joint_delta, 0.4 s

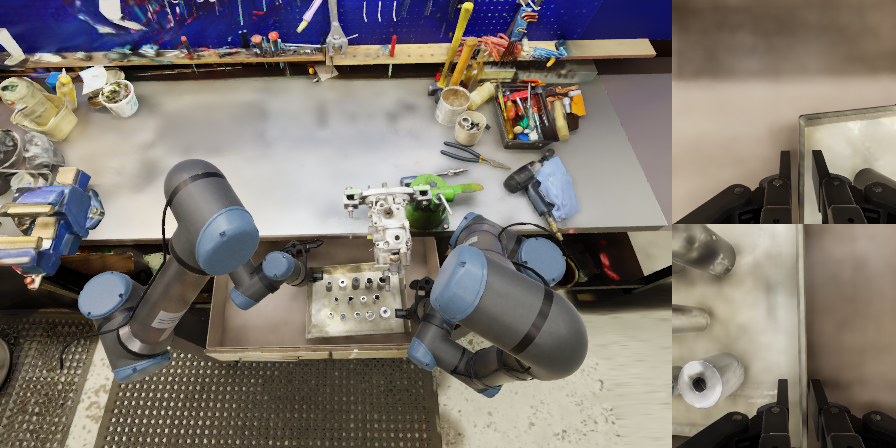R joints 53 -130 -138 177 -74 -33, -27 -244 -155, 17 21 -96, -6 -97 -22, 17. L joints -150 -136 -137 18 91 -58, 116 59 -158, 15 -23 -96, -6 -97 22, 16. Camera -278 -10 1069, 44 -2 -90, -7 -100 -1

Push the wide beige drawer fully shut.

R511523494479500511506 L493519491490502494506
